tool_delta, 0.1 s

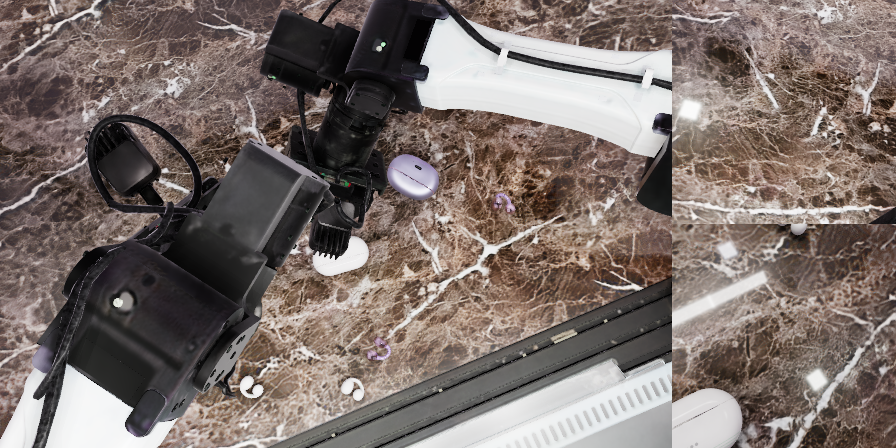R -31 664 130, -35 70 -62, -94 -29 21, 44. L -130 529 104, -30 84 46, 78 -6 62, 40. Camera 753, 0 98 19, 100 0 0

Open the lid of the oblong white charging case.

R498498502501500501497 L500500500500500500501
